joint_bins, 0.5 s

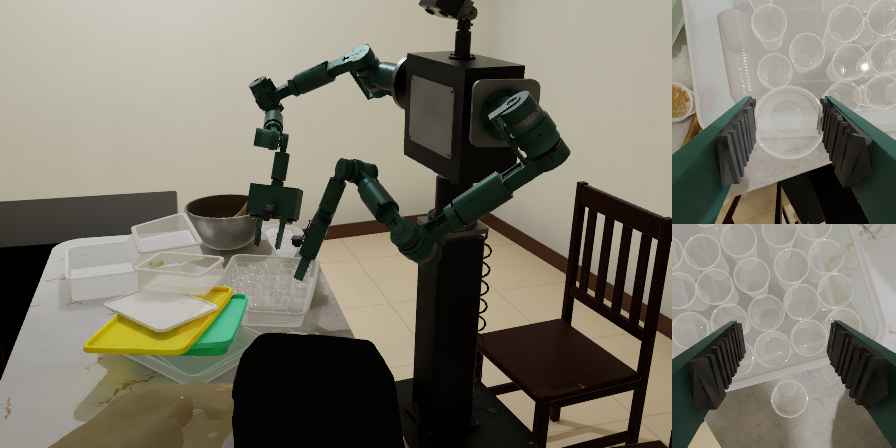R joints -38 44 15 -106 49 59 27, 413 -238 114, 29 34 -89, 77 -64 0, 58. L joints 39 101 -25 -77 -25 94 -56, 389 10 124, 32 -16 -93, -47 -88 -1, 41. Camera 902 1676 888, -32 -88 -34, -94 34 0

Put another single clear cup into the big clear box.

122 112 126 123 139 113 100 185 122 128 140 136 120 119 115 121
